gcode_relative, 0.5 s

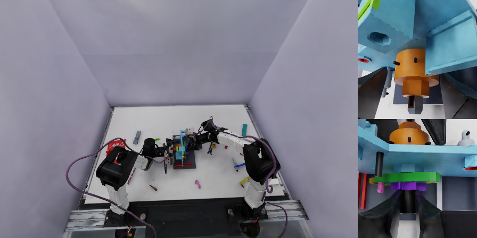R 343 -32 83, -3 85 -53, 100 2 -2, 20. L 344 38 79, 19 -96 -18, -70 0 -72, 75. Camera -55 41 878, 62 -2 -79, -4 -100 0

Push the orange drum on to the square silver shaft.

T1 G91 G1 X0.0 Y0.0 Z0.0 A0.0 B0.0 C0.0 S6.9
T2 G91 G1 X-7.7 Y12.5 Z0.1 A0.2 B0.7 C-1.1 S77.2
